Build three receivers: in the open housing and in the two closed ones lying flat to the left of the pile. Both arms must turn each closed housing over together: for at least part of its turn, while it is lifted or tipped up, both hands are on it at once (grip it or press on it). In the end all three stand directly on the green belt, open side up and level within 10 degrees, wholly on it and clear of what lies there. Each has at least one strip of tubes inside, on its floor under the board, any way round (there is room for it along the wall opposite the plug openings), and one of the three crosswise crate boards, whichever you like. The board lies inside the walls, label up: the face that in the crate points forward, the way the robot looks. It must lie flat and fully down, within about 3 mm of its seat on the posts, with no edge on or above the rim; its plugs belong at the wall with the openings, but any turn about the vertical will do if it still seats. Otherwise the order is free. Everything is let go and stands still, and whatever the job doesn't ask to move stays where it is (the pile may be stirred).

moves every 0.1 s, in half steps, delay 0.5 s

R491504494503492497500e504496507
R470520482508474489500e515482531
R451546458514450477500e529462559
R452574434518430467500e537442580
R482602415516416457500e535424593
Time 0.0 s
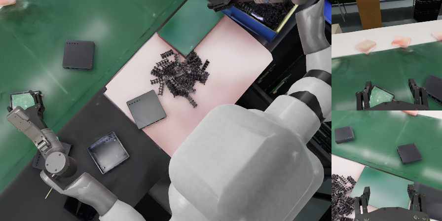C581 R534733381423558527533500594072e615712294 L387735299440527575578499563073e484730194

R525620408512412450500e528412594
R572622414506416450500e520406589
R602604429502426455500e511412575
R610578453499444460500e504426557
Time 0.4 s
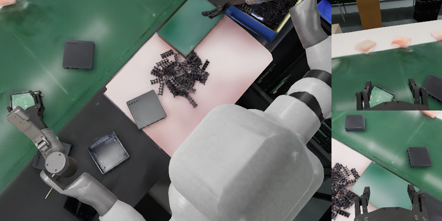C581 R526741374426566509501487599072e618705303 L387735299440527575578499563073e484730194

R579544473498466473500e501454534
R537518491498488487500e500480514
R507504498
hold
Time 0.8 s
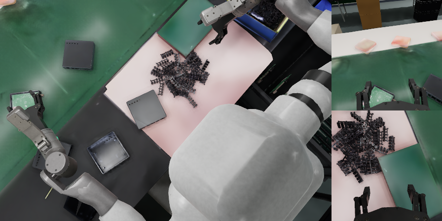C581 R537764357456587477440491580072e622690318 L387735299440527575578499563073e484730194

hold
hold
R484520485501496501463 L508506497490510493495
R467538468503492500463 L514510494481520488495
